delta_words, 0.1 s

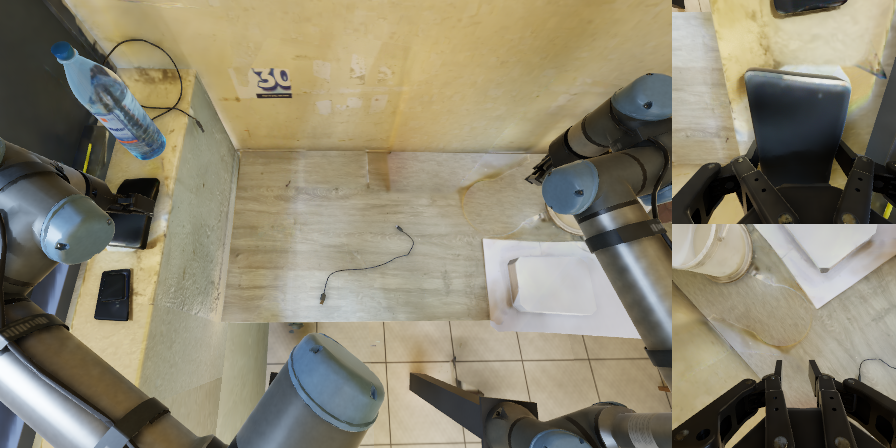R 516 663 375, 9 99 11, -63 14 -77, 31. L -416 617 243, 0 98 18, -100 0 -2, 80. Camera 991, 3 94 34, 100 -3 0

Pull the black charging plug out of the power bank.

R right 0 tipaway 0 open 1 L down 4 tipaway 0 close 40
